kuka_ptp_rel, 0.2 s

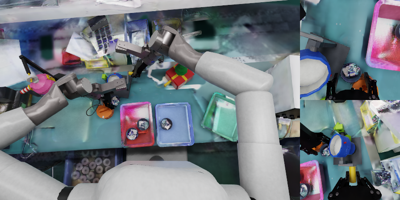R joints 88 5 -110 -55 70 35 44, 479 113 118, -8 52 -85, 97 -14 -18, 18. L joints -80 67 103 -111 -35 45 -40, 362 226 55, 7 -25 -96, -97 -26 0, 69. Camera 138 3 855, 27 4 -96, 1 -100 -4

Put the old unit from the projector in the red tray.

R: GRIP(0.0)
L: PTP_REL {A1 0.39, A2 -0.18, A3 0.12, A4 0.27, A5 -0.01, A6 -0.28, A7 0.37}
L: GRIP(69.9)
